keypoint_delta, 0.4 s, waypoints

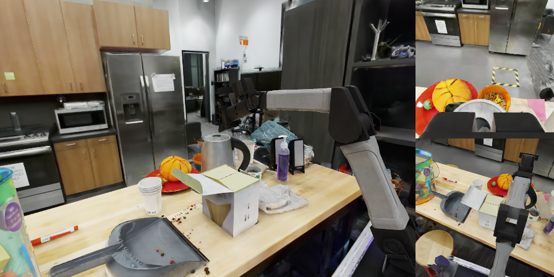R 46 201 818, -58 39 72, 78 0 63, 0. Camera 449, -1 27 96, 100 4 0

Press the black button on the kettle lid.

R498522503500505496500505496
